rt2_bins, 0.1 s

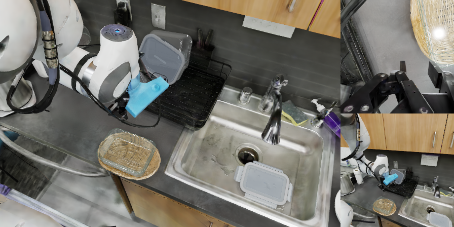R 453 41 300, 5 7 -100, -94 33 -2, 38. Camera 28 -276 1016, 54 22 -82, 37 -93 0

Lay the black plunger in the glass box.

0 135 136 132 129 122 115 144
